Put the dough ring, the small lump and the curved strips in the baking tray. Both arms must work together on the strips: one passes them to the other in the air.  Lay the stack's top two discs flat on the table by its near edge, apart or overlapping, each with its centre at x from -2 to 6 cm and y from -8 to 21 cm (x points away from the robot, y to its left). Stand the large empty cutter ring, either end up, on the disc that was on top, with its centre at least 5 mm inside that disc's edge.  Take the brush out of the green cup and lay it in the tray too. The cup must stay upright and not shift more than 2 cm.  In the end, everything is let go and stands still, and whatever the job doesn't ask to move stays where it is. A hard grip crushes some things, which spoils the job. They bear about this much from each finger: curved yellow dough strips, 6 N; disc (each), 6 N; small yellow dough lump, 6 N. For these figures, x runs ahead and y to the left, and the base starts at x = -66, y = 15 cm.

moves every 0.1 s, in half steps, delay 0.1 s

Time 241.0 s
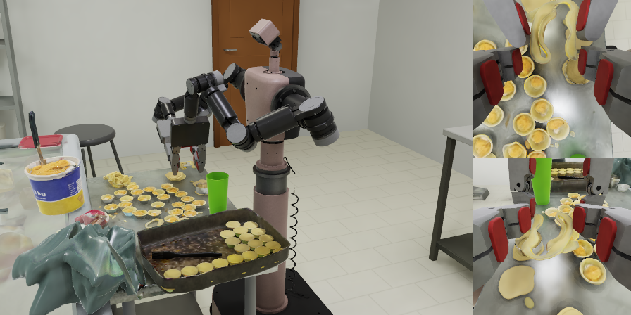C520 R450678727532541414406502466058e446647866 L451683721489591540597501524085e502626655 E500541

L499504502
L499504502
L501504503
L501504503
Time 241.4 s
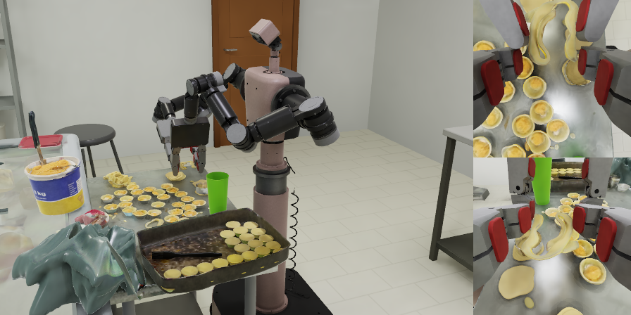C520 R450678727532541414406502466058e446647866 L451684722489591540597501524086e502626655 E500541

L499506502
L499504502
L499504502
L499504502
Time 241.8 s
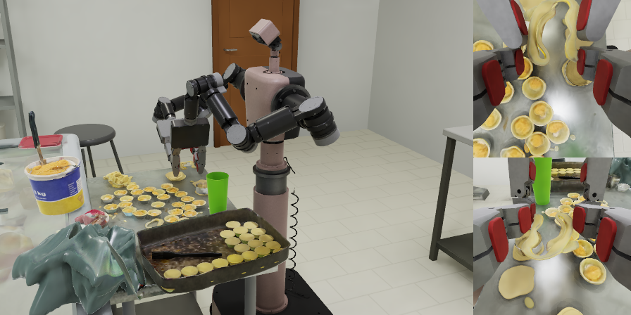C520 R450678727532541414406502466058e446647866 L451685722489591540597501524085e502627655 E500541

L499504502
L499504502
L499504502e500496489
Le500496489
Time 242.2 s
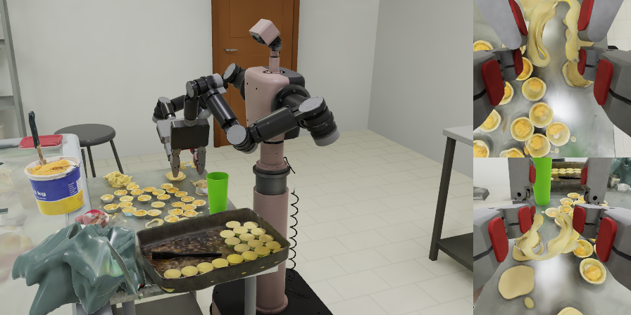C520 R450678727532541414406502466058e446647866 L450686723489591540597501524085e502628656 E500541

L501502498499500502489
L500500500500498500485
L500500500500500500495
L500500500500500500492
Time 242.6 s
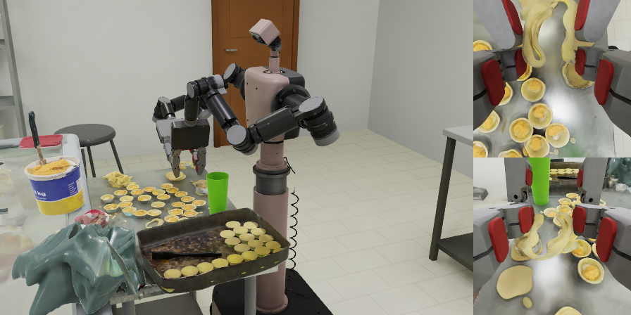C520 R450678727531541414406502467058e446647866 L451687723489591540597501525069e502627655 E500541

L500500500500500500494
L500498500500500500495
L500498500500500500507
hold
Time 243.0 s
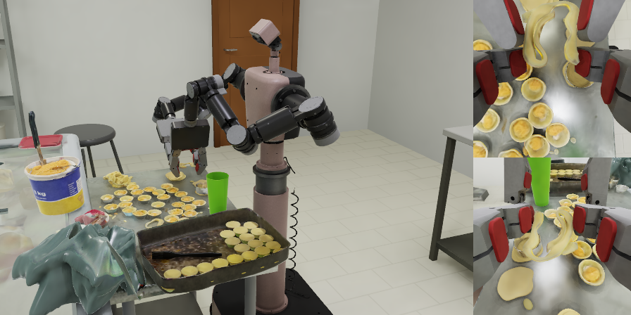C520 R450678726531540414406502467058e446647866 L450687723489591540597501525055e502627655 E500541

hold
hold
hold
L500500500500500500505
